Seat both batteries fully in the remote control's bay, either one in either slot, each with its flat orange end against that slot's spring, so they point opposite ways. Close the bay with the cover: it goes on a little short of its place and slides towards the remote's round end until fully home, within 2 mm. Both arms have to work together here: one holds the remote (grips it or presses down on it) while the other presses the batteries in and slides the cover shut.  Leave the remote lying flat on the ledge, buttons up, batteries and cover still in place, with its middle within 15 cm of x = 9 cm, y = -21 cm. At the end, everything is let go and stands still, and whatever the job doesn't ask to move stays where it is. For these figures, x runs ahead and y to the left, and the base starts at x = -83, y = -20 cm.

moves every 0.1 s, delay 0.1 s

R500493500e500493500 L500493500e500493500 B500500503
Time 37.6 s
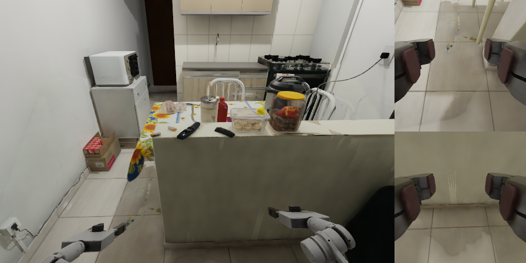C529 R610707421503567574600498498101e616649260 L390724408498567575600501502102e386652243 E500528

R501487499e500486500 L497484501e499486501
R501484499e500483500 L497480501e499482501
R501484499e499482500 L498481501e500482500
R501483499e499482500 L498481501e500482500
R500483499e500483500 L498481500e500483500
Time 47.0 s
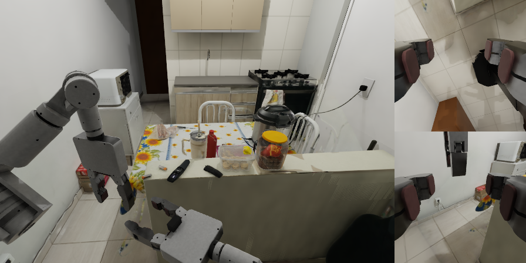C529 R452643361417517553555503584101e624631290 L423642373500600500594500466102e379582326 E500528

B518492493
B518492494
B518492494
B517492494
B517491494
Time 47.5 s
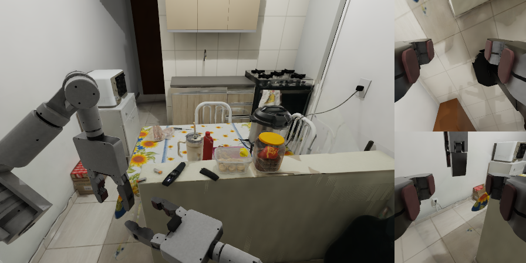C529 R453646367417517554555503584101e625635295 L425646379500600500594500466102e380585332 E500528

B517491493
B518491493
B518492493
B518492493
B518492493
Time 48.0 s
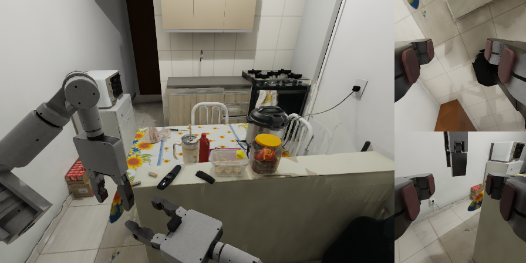C530 R454645363418517554555503583101e626634291 L426645376500600500594500465102e381584329 E500528

B518492494
B518491494
B518491494
B517491493
B517492493
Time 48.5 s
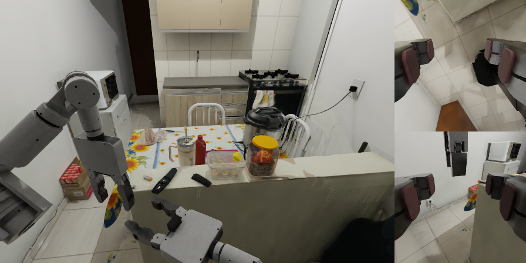C529 R452645361417517554555503583101e624633289 L424644373500600500594500465102e379584327 E500528

B517492493
B518492493
B518492494
B518491494
B518491494
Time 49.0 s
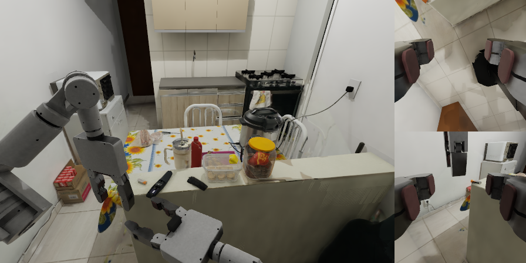C529 R451643360417517553554503584101e624632290 L423643372500600500594500466102e379583326 E500528

B518491494
B518492493
B518492493
B518492493
B517492493
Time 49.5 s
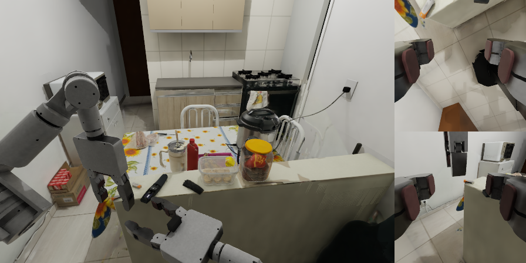C529 R453646362418517554556503583101e625635289 L425646374500600500594500465102e380585328 E500528

B517491494
B517491494
B518491493
B518492493
B518492493
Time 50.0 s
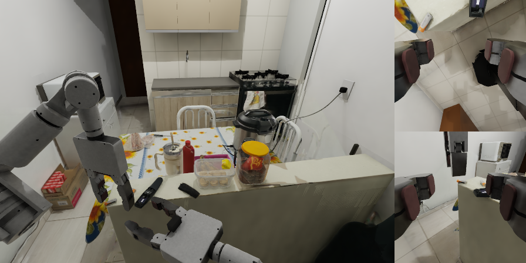C529 R450642362417517553555503584101e623631291 L422642374500600500594500466102e378581327 E500528

B518492493
B518492494
B518492494
B518492494
B518491494
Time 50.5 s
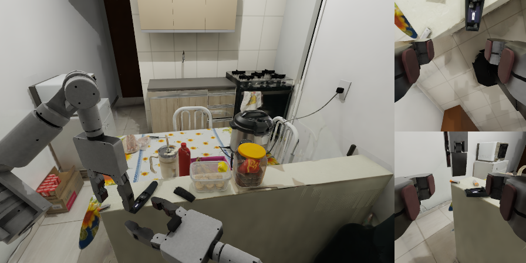C528 R453641362417517553555503584101e626630291 L425640374500600500594500466102e380580327 E500528

B518491493
B518491493
B517492493
B517492493
B517492494
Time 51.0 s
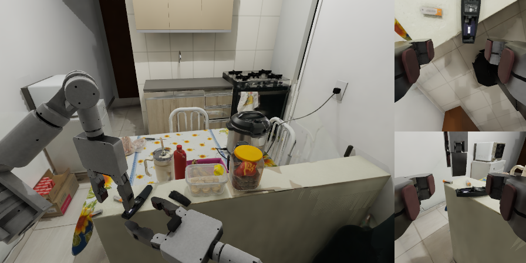C529 R452645361417517553554503584101e624633291 L423644373500600500594500466102e379584327 E500528

B518492493
B518492494
B518492494
B518491493
B518491493
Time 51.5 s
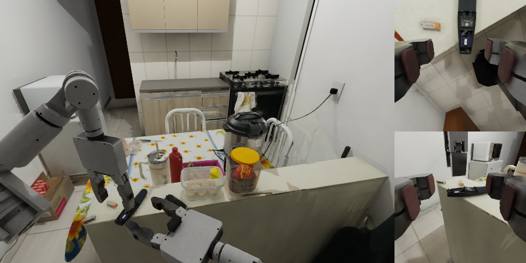C529 R451641366417517553554503584101e624630296 L422641378500600500594500466102e378580331 E500528

B518491493
B518492493
B518492494
B518492494
B518492494
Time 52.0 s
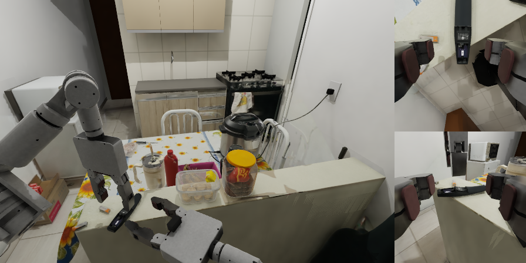C529 R449646362417517554555503584101e621634291 L421645374500600500594500466102e376585328 E500528

B518492494
B513494495
B508496496
B504497498
hold
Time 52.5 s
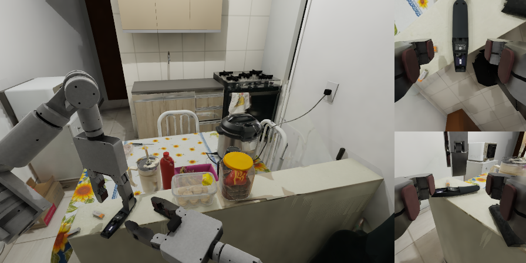C528 R453646359417517553554503584101e625635289 L424645371500600500594500466102e380585324 E500528

hold
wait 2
L500510500
L500520500
L499527499
L499530499e501525493
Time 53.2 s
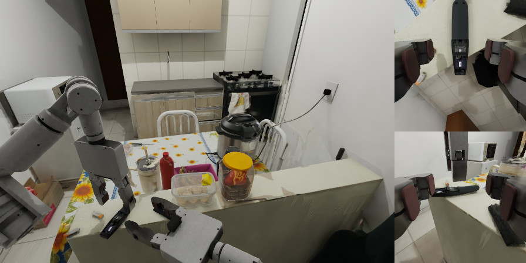C528 R452646359417517553554503584101e625635289 L424651371500600500594500467102e379589323 E500528

L499529498e503524493
L502526498
L500520499
L499515499
L500508499
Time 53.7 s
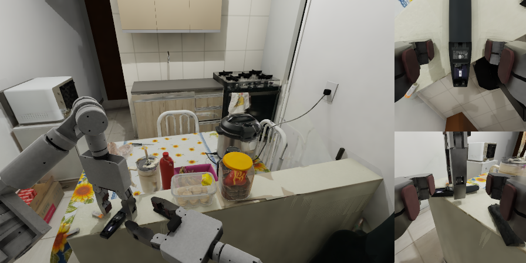C529 R453644361417517553554503584101e626633290 L425662373500600500594500467102e380596322 E500528

L500502499
hold
hold
L499501499500500501460
L499502499501500501460
L501503500501501500484
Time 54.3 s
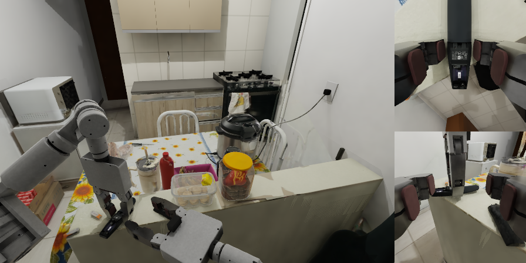C529 R453644361417517553554503584101e626633290 L425663372500600500594500466060e379597321 E500528

L501503500500500500488
L500502500
L499502500500500500508
hold
hold
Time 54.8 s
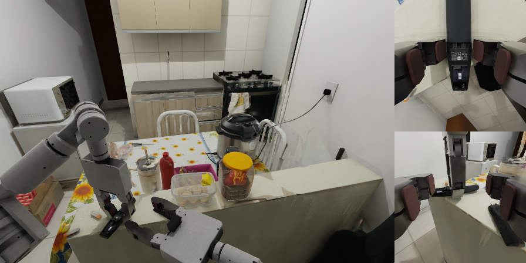C529 R453644361417517553554503584101e626633290 L425664372500600501594500466046e379598321 E500528

L500500499500500500508
hold
hold
hold
L501493500500501500500
L501487500500502500500
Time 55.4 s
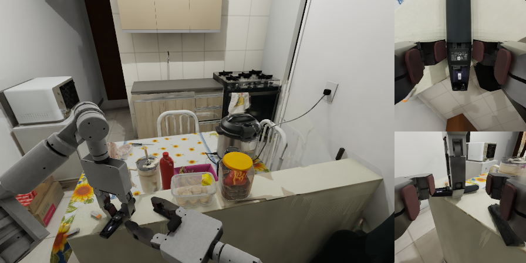C529 R453644361417517553554503584101e626633290 L424664372500600501594500466045e379598321 E500528

L500485501500510500500
L500486502500518500500
L500490503500528500500
L500493503500536501500
L499495503500541501500e499492502
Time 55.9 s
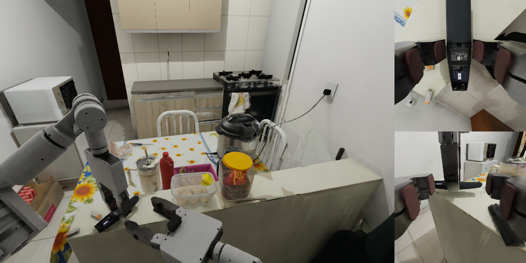C529 R453644361417517553554503584101e626633290 L425659373500600500576500435045e378592323 E500528

L499497503500543500500e499495501
L499499502500543500500
L500500502500543500500
L499502503500543500500
L499504503500543500500e500499500
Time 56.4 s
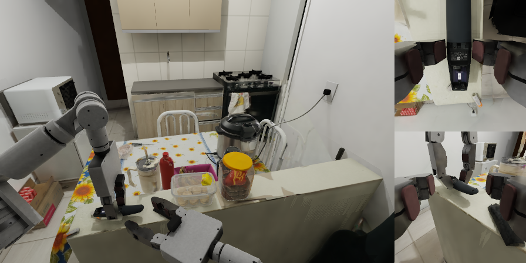C529 R453644361417517553554503584101e626633290 L425658374500600500501500400045e376588324 E500528

L499507501500537501500e502505499
L501509500500531500500
L500510500500521500500
L498511502500512500500
L499509500500506500500
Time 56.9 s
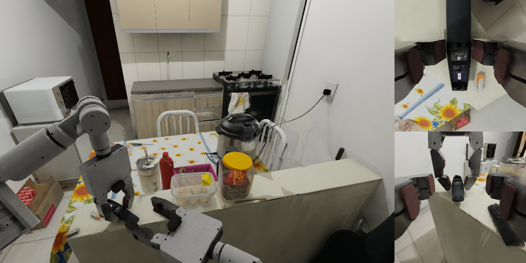C529 R453644361417517553554503584101e626633290 L425662375500600501446501416045e375588323 E500528

L500507500e505510498
L500504500e507508499
L501501498
hold
hold
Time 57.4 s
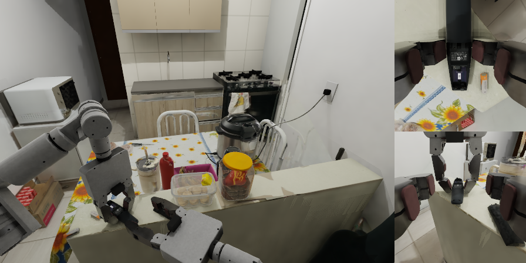C529 R453644361417517553554503584101e626633290 L424664375500600501444501417045e375591322 E500528

hold
L500500500500500500540
L500500500500500500540
L500500500500500500531
L500500500500500500522
L501500500500500500514
L500500500 B500500500
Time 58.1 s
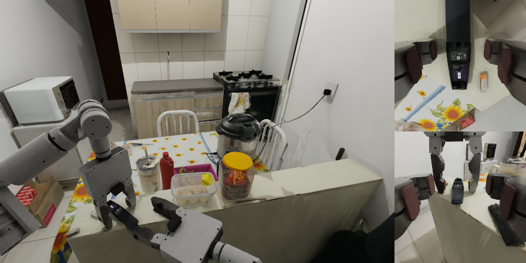C529 R453644361417517553554503584101e626633290 L424664375500600501443501418100e375591322 E500528

L500500500
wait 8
L500498500
L500496500
R497505501 L500494500
R494509502 L500491500
R491513502 L500488500
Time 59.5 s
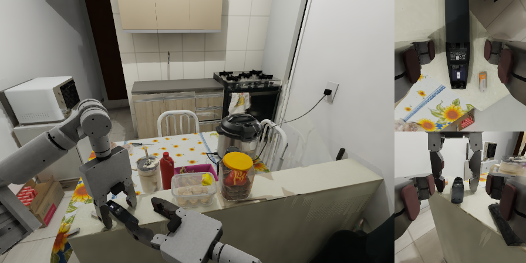C529 R453646361417518553554503584101e625634290 L424663375500600501443500418102e375590323 E500528

R490516504 L500486501e508499502
R489517504 L495485498500495500500e506501501
R488517504 L491485495499490499500
R488516504 L479486491500481499500
R488515505 L470488487500473500500
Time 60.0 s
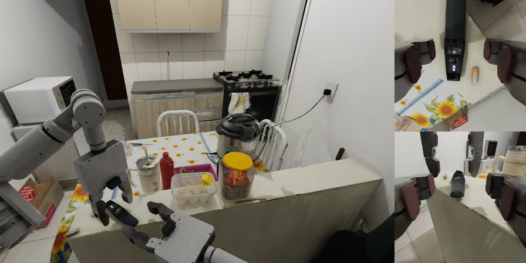C529 R447654363417517553554503584101e619638285 L421655373500600500454500411102e376590323 E500528

R488512506e482510487 L463494483500466500500e485519489
R488510506e482509489 L457498480500461500500e484524485
R488507506 L457500479500461500500
R489505507 L457500479500462500500
R489505507 L463502483500468500500
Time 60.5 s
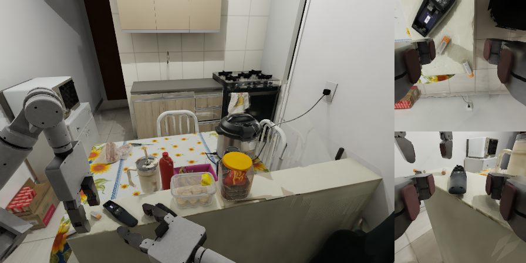C529 R441660367417517553554503584101e610642280 L400652363500600500521500402102e367598317 E500528

R489505507 L469505487500473500500
R490504506 L480506491500483500500
R492503505 L490507495500491500500
R496501502 L495504497500496500500e492502495
L499501499e493499497
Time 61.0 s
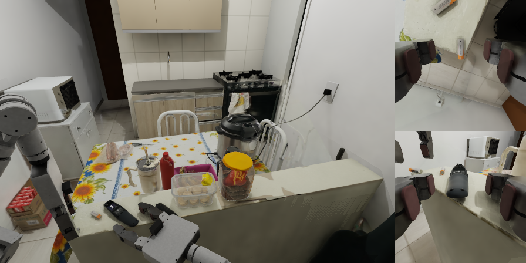C529 R436662370417517553554503584101e603644278 L388655358500600500554500416102e363605311 E500528

hold
hold
hold
R499500498500501500460 L501502500500500500460
R497500496500501500460 L502504500500500500460
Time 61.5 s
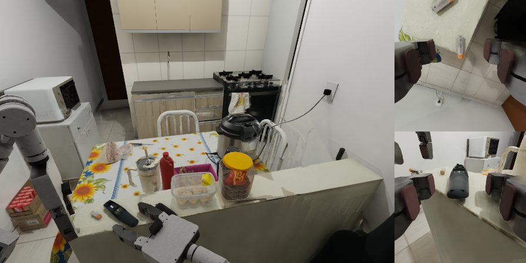C529 R435662369417517553554504584080e603644278 L387655358500600500555500416082e361605310 E500528

R500500500500500500480 L500500500500500500479
R500500500500500500482 L500500500500500500485 B500500500
R499500501 L500501501500500500517
R501500504500500500505
R501499501
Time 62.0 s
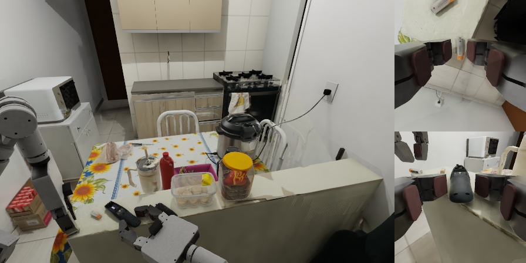C529 R436662370417517554555504584041e603644278 L388656358500600500555500416039e361605310 E500528

hold
R500500500500500500505
hold
hold
hold
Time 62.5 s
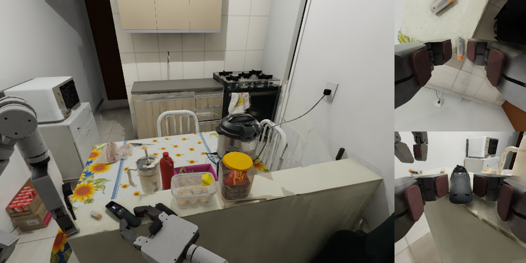C529 R436662370417517554555504584039e603644278 L388656358500600500555500416041e361605310 E500528

hold
R500500500500500500505
hold
R500500500500500500506
hold
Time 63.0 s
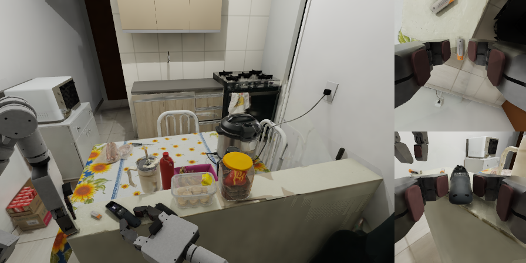C529 R436662370417517554555504583039e603644278 L388656358500600500555500416043e361605310 E500528

hold
L501500499
hold
L501503500
L502508500
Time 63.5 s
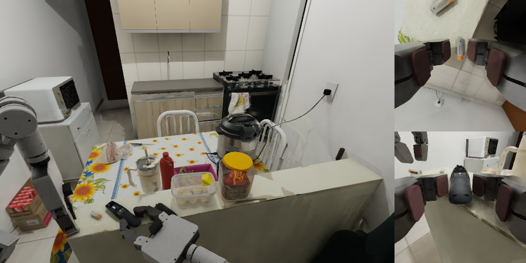C529 R436662370417517554555504583040e603644278 L388656358500600500555500416041e361605310 E500528

L501511499
L500512499
L500511499
L500511499
L500509499
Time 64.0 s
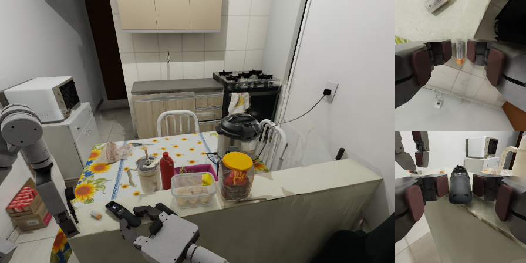C529 R436662370417517554555504583040e603644278 L388662358500600500555500416039e360608308 E500528

L500507499
L500504499
L500503499
hold
hold
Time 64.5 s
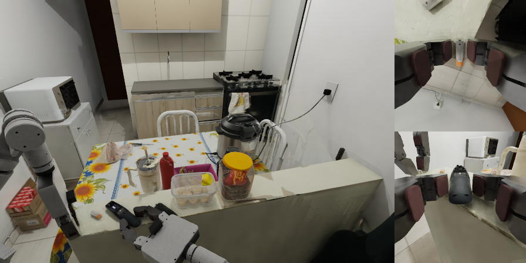C529 R436662370417517554555504583040e603644278 L388664357500600500555500416041e360610307 E500528

hold
hold
hold
hold
hold
